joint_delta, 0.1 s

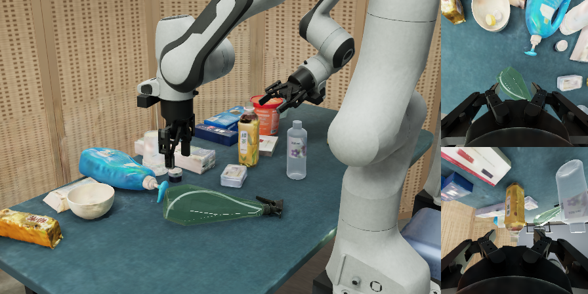R joints 8 10 -11 -138 87 118 -9, 514 -98 175, 26 85 -45, -96 28 -1, 85. L joints 3 -4 8 -144 1 141 -55, 452 337 163, 1 0 -100, 33 -94 0, 73. Camera -382 1086 654, 63 -68 -38, -73 -68 0

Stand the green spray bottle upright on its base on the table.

R500500500500500500500501 L503391434356540556200506
